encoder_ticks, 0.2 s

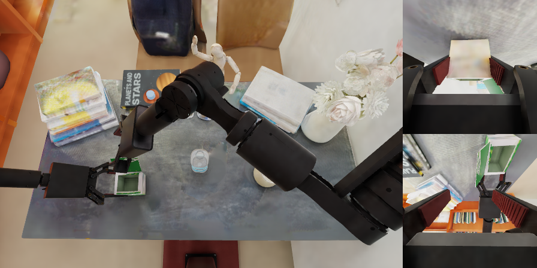R joints -19 98 62 -40 60 68 137, 461 241 187, 0 58 -81, -100 1 0, 83. L joints 70 98 -114 -89 -50 96 -102, 379 255 34, 1 -74 -67, 100 0 0, 64. Camera 303 1 764, 33 -1 -94, -1 -100 1
1837,3160,2756,1597,2728,2819,3611,83,2848,3159,751,1034,1476,3145,883,64

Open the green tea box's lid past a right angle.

1839,3162,2755,1608,2727,2821,3607,83,2852,3161,752,1034,1472,3150,883,60
